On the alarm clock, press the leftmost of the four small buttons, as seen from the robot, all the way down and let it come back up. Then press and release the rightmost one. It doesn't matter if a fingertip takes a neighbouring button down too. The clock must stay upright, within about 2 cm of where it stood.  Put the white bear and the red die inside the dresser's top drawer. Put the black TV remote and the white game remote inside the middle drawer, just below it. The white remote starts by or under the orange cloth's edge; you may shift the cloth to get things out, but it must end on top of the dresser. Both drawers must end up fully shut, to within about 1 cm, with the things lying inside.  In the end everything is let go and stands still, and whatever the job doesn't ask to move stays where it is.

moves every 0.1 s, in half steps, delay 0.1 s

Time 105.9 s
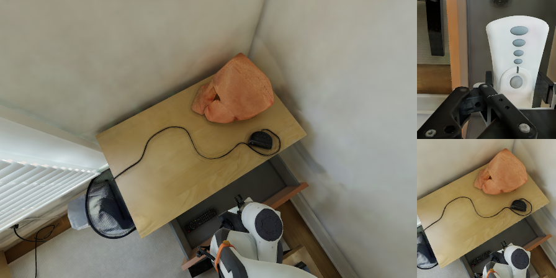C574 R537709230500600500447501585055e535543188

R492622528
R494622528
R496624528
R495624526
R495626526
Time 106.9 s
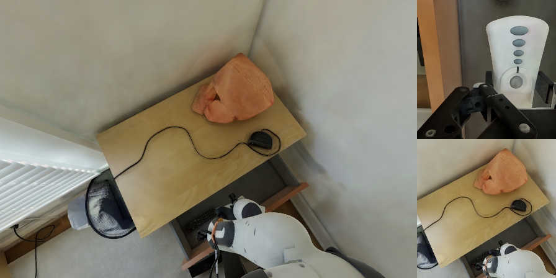C574 R535746231500600499448501586055e536577211

R496630521
R498630521
R498630519
R498630519
R498630517
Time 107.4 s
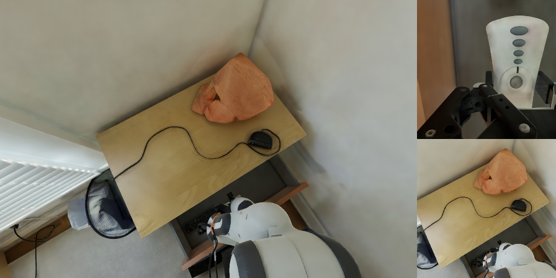C574 R535764231500600499449501586055e537595216

R499630516
R499630515
R499624515
R499612513
R499600513
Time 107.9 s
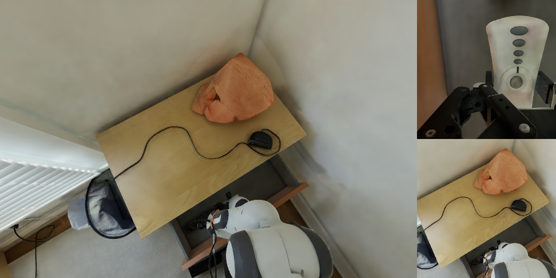C574 R535782232500600499450501586055e537613216

R498578511
R498568511
R497558507
R499554504
R500550502
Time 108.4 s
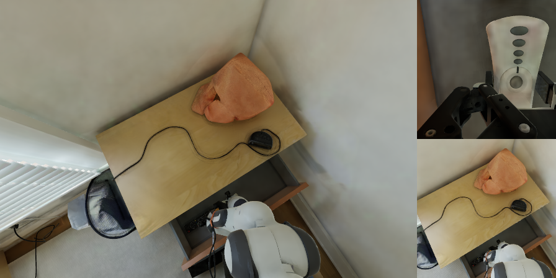C574 R535791233499600501450499587055e537623214

R500548500
R500546500
R500546500
R502542498
R502536498
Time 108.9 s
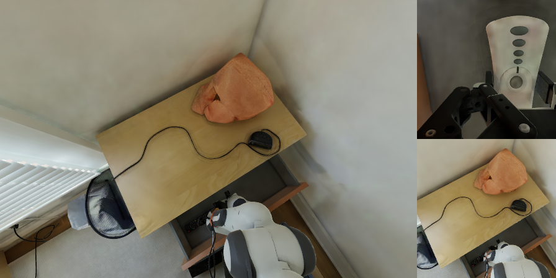C574 R534796233499600501450499587055e537627213

R503532497
R503528497
R503524495
R503524495
R503522495
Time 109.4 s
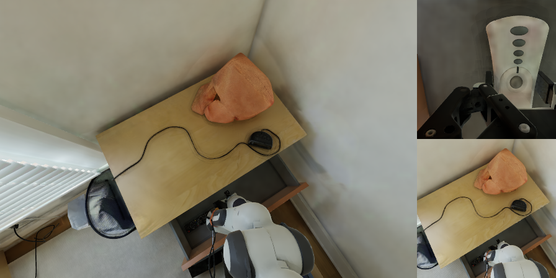C574 R534797234499600501450499587055e537629212

R503520495
R503516497
R502510500
hold
hold
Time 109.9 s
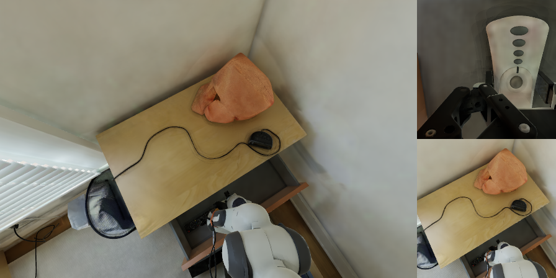C574 R535800233499600500448500585055e536632211

R498496500
R500496500
R500496498
R500496498
R500496498
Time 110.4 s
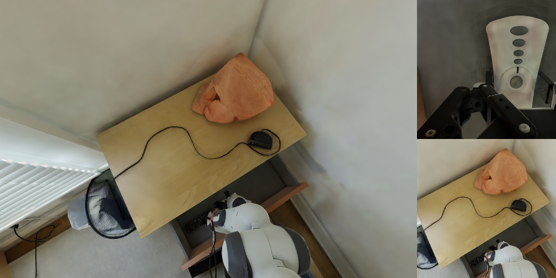C574 R535800233499600500448500586055e536632211

R500496498
R500496498
R500496498
R500496498
R500496498
R500496498
R502496498
R502496498
R502496498
R500496500
R500496500
hold
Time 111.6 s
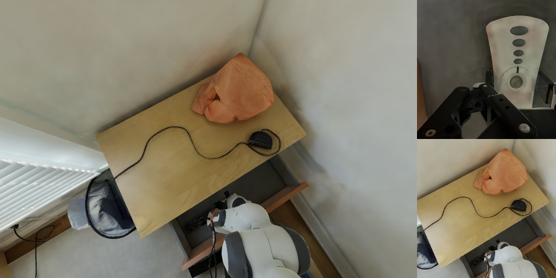C574 R535800233500600500448500586055e536632211

hold
hold
hold
hold
R500500500500502500525
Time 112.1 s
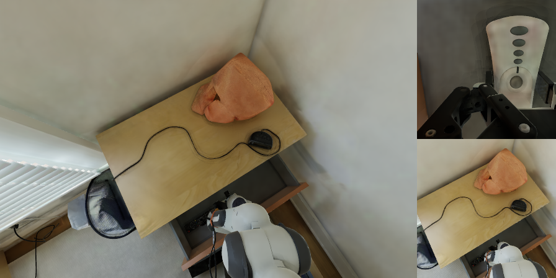C574 R535800233500600500448500586055e536631211

R500500502500502500525
R500500502500502500525
R500502500500500500518
R500502500500500500509
hold
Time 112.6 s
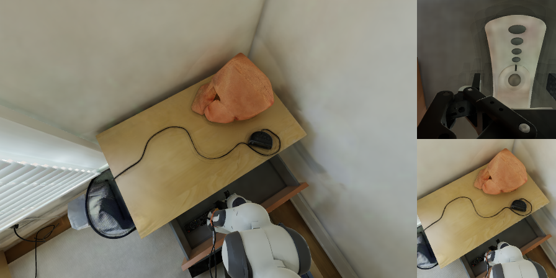C574 R535800233500600500449500586080e536631212

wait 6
R504462501
R507422503
R511374506
R514338509
R515314505
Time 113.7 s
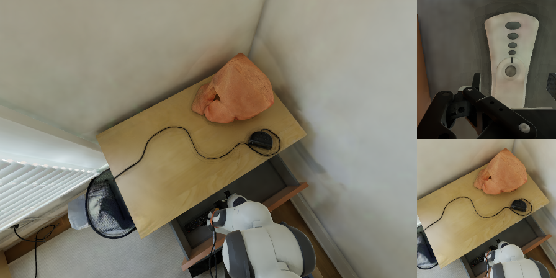C574 R535792234500600500449500586080e536624213

R512352497
R510350492
R524352480498500500460
R538344475496500499460
R556364467490498494460
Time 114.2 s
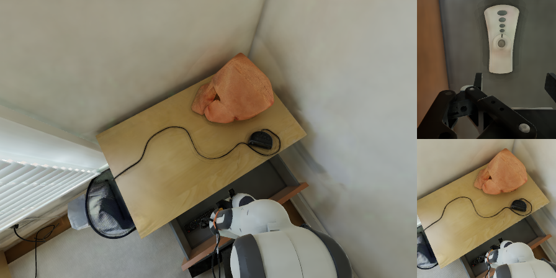C574 R539767235501600500450501586072e538599216

R571388458483498489460
R580420452481496488460
R580444452481496486460
R578462452481496486463
R576472455481496486473
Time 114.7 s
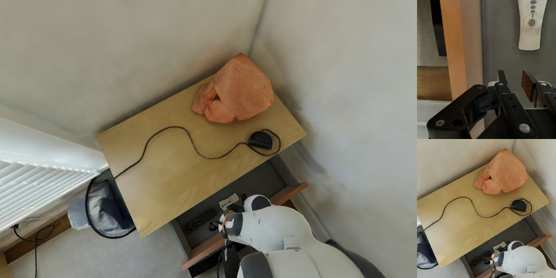C574 R553751227508599489451513586021e538582213

R577480459483494487484
R578482463483494487494
R578490463490494490500
R580498464496494493500
R578512465501494494500
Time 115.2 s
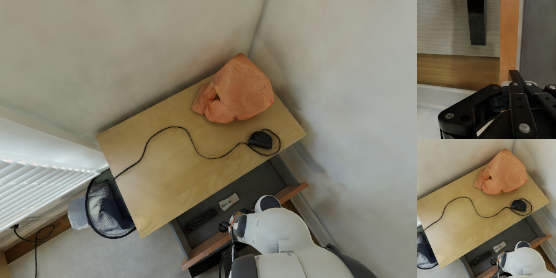C574 R569748217517596478454528584000e535580213

R581524466505494495500
R571554476509494494500
R558578485511494494500
R531588510513492493500
R505594534513492495500
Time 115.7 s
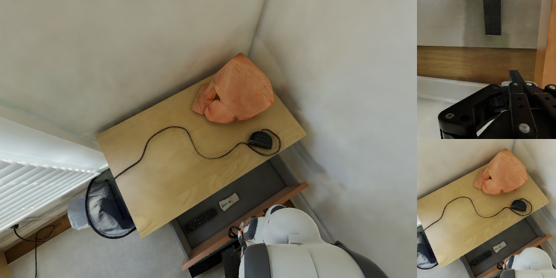C574 R582752209522595478456529585000e540586214

R485574552516492499500
R477550562517494502500
R474530567519496504500
R472516570520498506500
R467512575524498509500
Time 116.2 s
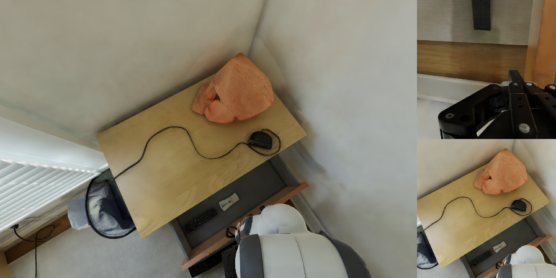C574 R580761214523596485453525585000e541595216

R461512584527498512500
R447514606537496521500
R438514620543492529500
R432514631548490534500
R436514637551490536500
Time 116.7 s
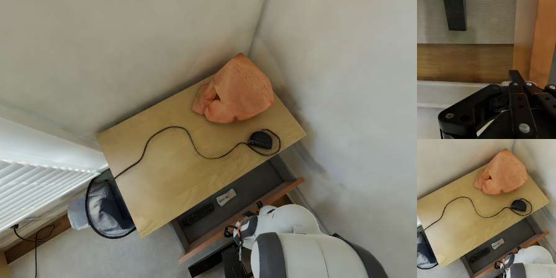C574 R574761223515599499451508587000e550596215

R439518636550490534540
R441522634552490534540
R443532631548492533540
R443542631544494531540
R444546629537498529540
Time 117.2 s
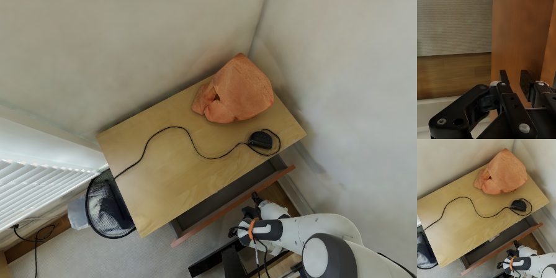C574 R563764239492597522450477583027e575602209

R448546626534498525540
R461536603527498519540
R466530596521500512538
R472522586516500507528
R474516579513500505519
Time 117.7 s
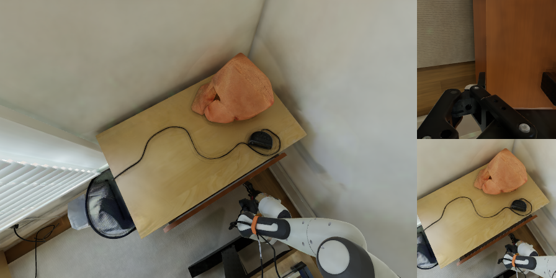C574 R555770253479592534454460579074e585615202

R478510576513498503510
R483506565513498501500
R488506556511498502500
R490506549511498502500
R492506547510498500500
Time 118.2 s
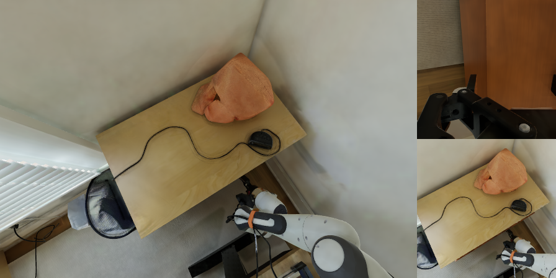C574 R551771260477590536455457578088e584619202

R492506547510498500500
R490506549511498502500
R490506549509498502500
R492506547508498500500
R491504545508498500500
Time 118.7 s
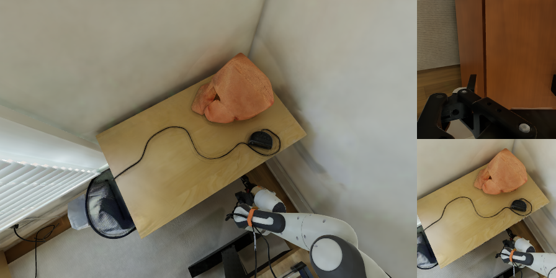C574 R550772262476590537455456578088e584620202

R491502545510500500500
R491500545510500500500
R491500545510500500500
R491500545510500500500
R491500545510500500500
R491500545510500500500
R491500545510500500500
R504494518508500498500
R514488491503500497500
R527480463501498496500
R540472438499498494500
R538472449499500494500
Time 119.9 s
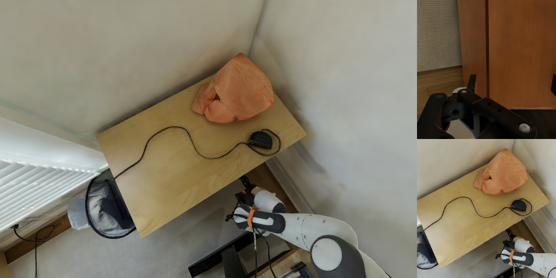C574 R551772259476590536455457579088e584619202

R543454444487498486500
R545440441475498479500
R547424443463498471500
R541412446456496469500
R526422470468496476500
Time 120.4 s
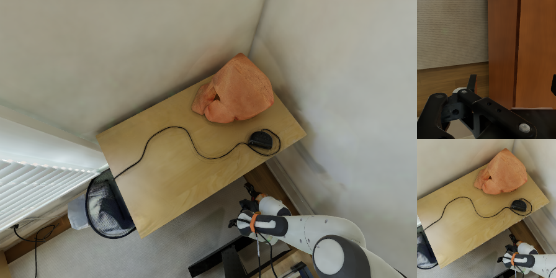C574 R558768246485596523452473583088e581609206

R514438487482498485500
R510462492492502493500
R514484489
R516496490
R512498497
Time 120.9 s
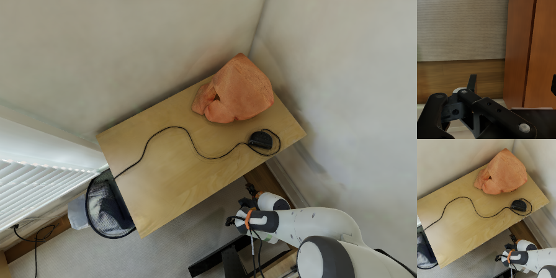C574 R560760244492599512449486585088e568595211

R505496505
R502494508
R500494508
R497496507
R497498505
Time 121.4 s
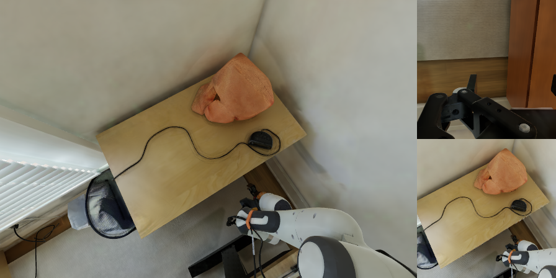C574 R561760243493599512450486585088e568594211

R494500501
R496500501
hold
hold
hold
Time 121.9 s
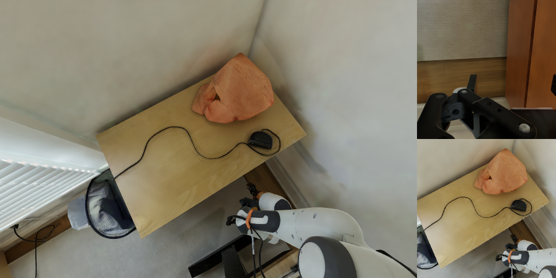C574 R561759244493599512450486585088e568594211

hold
hold
hold
hold
hold
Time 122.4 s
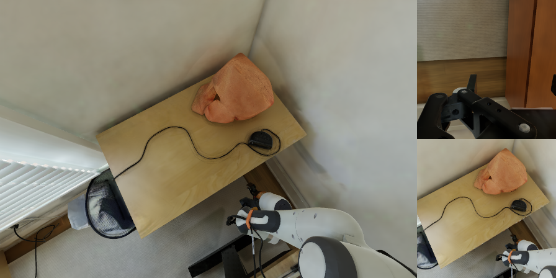C574 R561759244493599512450486586088e569594211

hold
hold
hold
hold
hold
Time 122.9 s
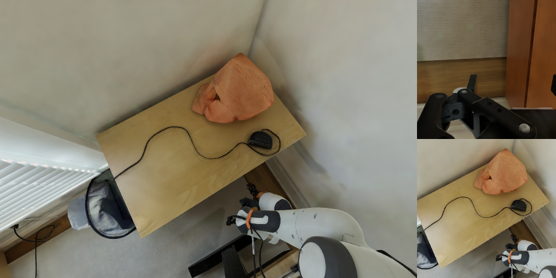C574 R561759244493599512450486585088e569594211

done
